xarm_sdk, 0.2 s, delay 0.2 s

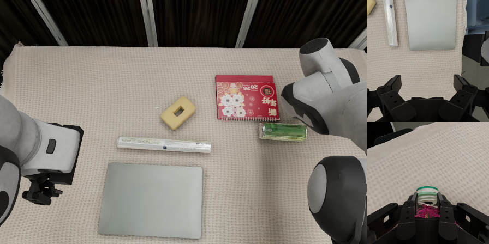R 604 -486 29, -28 -56 -78, -89 46 0, 29. L 330 256 303, -1 3 -100, -100 1 1, 85. Camera 241 -4 855, 36 3 -93, 7 -100 0
right.set_servo_cartesian([604.1, -486.3, 28.8, -179.8, -38.6, -117.2])
right.set_gripper_position(285)
left.set_servo_cartesian([330.5, 256.4, 303.4, 179.4, 1.6, -90.3])
left.set_gripper_position(849)

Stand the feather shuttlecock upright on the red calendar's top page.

right.set_servo_cartesian([608.9, -458.6, 75.9, -183.0, -31.2, -112.2])
right.set_gripper_position(0)
